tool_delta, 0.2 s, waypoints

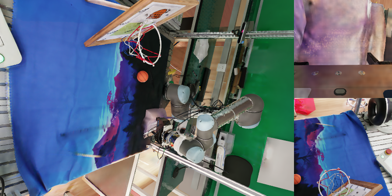R 758 538 -512, 34 94 -4, -15 2 -99, 94. Camera 579, 74 58 -33, 62 -79 0

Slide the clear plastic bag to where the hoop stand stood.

R502505492510500503495
